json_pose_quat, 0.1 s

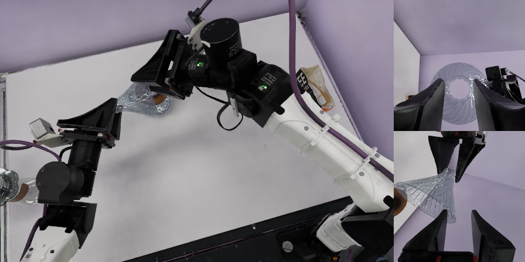R 415 32 339, 57 75 -34, 0 42 91, 38. L 407 118 279, 94 -35 4, -4 0 100, 34. Camera 138 -3 781, 31 -8 -95, -25 -97 0
{"right": {"position": [0.415, 0.032, 0.339], "rotation": [0.251, 0.159, 0.803, 0.516], "gripper": 0.038}, "left": {"position": [0.407, 0.118, 0.279], "rotation": [0.588, 0.573, 0.392, 0.415], "gripper": 0.034}}

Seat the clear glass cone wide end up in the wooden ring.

{"right": {"position": [0.415, 0.035, 0.330], "rotation": [0.251, 0.162, 0.806, 0.511]}, "left": {"gripper": 0.000}}
